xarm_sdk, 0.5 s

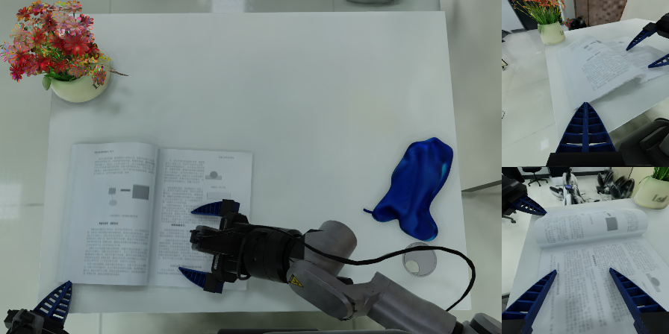R 248 131 13, 17 78 -60, 98 -22 0, 102. L 165 364 11, 81 -36 -46, -40 -92 0, 0. Camera 172 23 1043, 21 0 -98, -2 -100 0
right.set_servo_cartesian([247.6, 130.9, 12.6, 180.0, -52.8, 77.5])
right.set_gripper_position(850)
left.set_servo_cartesian([164.8, 363.5, 10.6, -179.7, -62.8, -24.0])
left.set_gripper_position(0)

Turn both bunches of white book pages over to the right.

right.set_servo_cartesian([245.1, 127.7, 5.7, 180.2, -51.8, 77.6])
left.set_servo_cartesian([173.2, 362.6, 10.4, -179.5, -62.8, -24.4])
